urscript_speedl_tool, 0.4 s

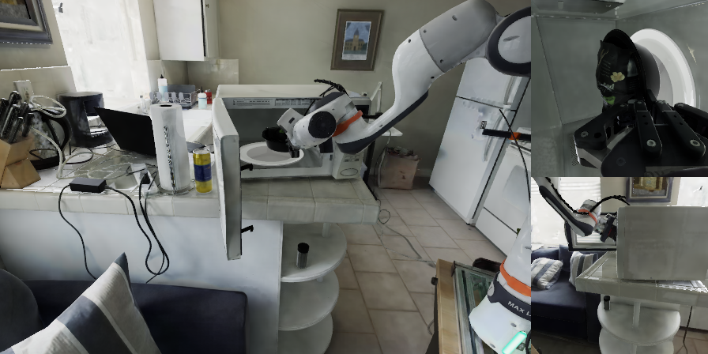R 94 302 997, -16 41 90, 7 91 -41, 10. Camera 440, 1 41 91, 100 -2 0

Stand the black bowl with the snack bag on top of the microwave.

speedl(in_tool([0.000, 0.078, -0.190, -0.09, 0.01, -0.03]), a=5)
rq_move(254)
